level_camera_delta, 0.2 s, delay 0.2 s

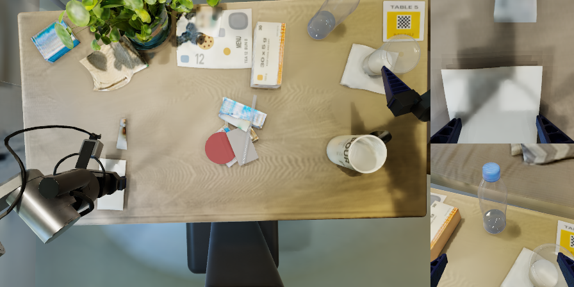R 346 435 126, -23 55 80, 95 -4 29, 103. L -315 683 -127, 1 100 4, 100 0 -10, 68. Camera 699, -2 100 -5, 100 2 0

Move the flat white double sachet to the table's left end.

L500503499499501500516
